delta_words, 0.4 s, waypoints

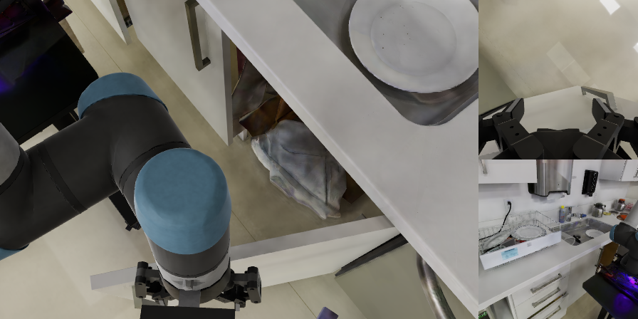R -48 683 27, -1 97 -25, -100 0 4, 85. Camera 662, 0 95 30, 100 0 0

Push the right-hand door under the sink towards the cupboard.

R left 1 down 2 away 3 tipaway 0
